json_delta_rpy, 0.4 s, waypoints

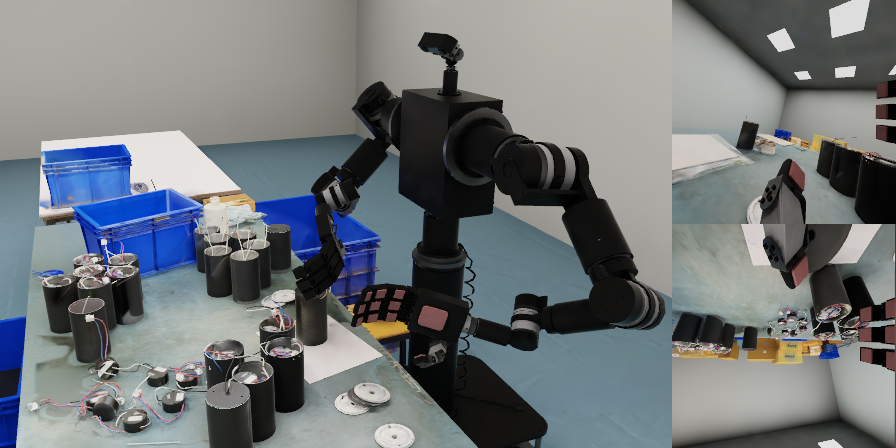R 496 81 225, 17 39 -90, 69 61 39, 108, tips -34 87 164, 41 201 220, 38 228 195, 38 247 164. L 346 481 183, 77 -1 -63, -63 -2 -77, 122, tips -34 -91 164, 70 -223 214, 66 -250 188, 61 -267 155. Camera 950 1613 960, -32 -88 -34, -94 34 0

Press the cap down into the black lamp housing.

{"right": {"position": {"x": -3.0, "y": -40.6, "z": 32.4}, "rotation": {"roll": -0.4, "pitch": 0.0, "yaw": -0.2}, "grip": 1.00, "thumb": {"thumb_x": -1.5, "thumb_y": -1.0, "thumb_z": 0.8}, "index": {"index_x": 25.1, "index_y": 7.6, "index_z": 5.6}, "middle": {"middle_x": 26.0, "middle_y": 8.7, "middle_z": 5.5}, "ring": {"ring_x": 24.9, "ring_y": 8.7, "ring_z": 4.7}}, "left": {"index": {"index_x": -0.1, "index_y": 0.0, "index_z": 0.0}, "middle": {"middle_x": -0.1, "middle_y": 0.0, "middle_z": 0.0}, "ring": {"ring_x": 0.1, "ring_y": 0.0, "ring_z": 0.0}}}
